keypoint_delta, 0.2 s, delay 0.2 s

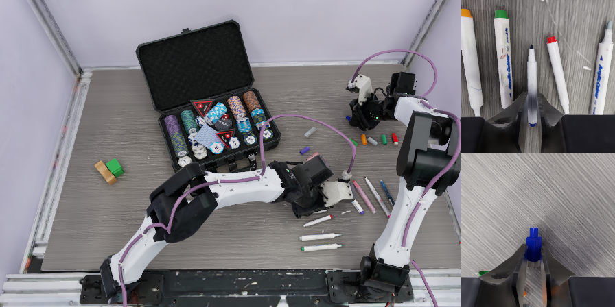R 354 923 650, -47 71 52, 70 -7 71, 16. L 187 934 359, 54 84 4, 8 -1 -100, 8. Camera 951, -3 86 50, 100 3 0

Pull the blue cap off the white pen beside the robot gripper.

R498508492504497504482501482 L507502496507495511508494494
